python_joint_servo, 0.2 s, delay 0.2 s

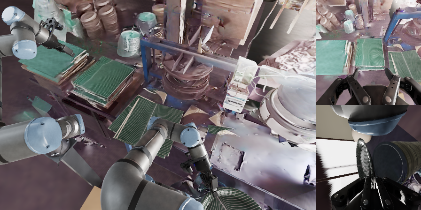R joints -83 -76 -137 -114 51 247, 137 -598 206, -58 -70 -42, 26 32 -91, 9. L joints -45 -53 -110 -85 71 41, 370 370 462, 48 2 -88, 1 -100 -2, 88. Camera -128 -456 1061, 54 29 -79, 47 -88 0
right.servo_j([-1.454, -1.323, -2.400, -1.990, 0.887, 4.318])
right.gripper.move(0.009)
left.servo_j([-0.778, -0.918, -1.922, -1.490, 1.239, 0.721])
left.gripper.move(0.088)

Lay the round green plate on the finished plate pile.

right.servo_j([-1.454, -1.346, -2.431, -1.921, 0.885, 4.308])
right.gripper.move(0.000)
